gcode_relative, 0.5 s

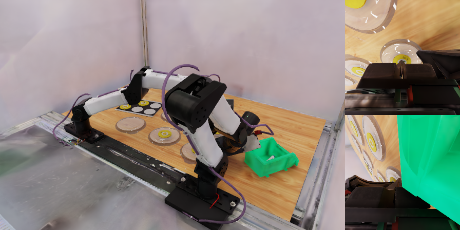R 205 -234 23, 55 41 -72, -41 -61 -67, 0. L 194 -171 27, 18 -4 -98, -38 -92 -3, 0. Camera -532 -560 621, 71 51 -49, 59 -81 0

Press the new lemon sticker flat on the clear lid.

T1 G91 G1 X21.5 Y-3.5 Z37.8 A-1.0 B-6.9 C1.3 S0.3
T2 G91 G1 X7.1 Y-19.6 Z65.5 A-9.3 B-3.3 C0.3 S0.0
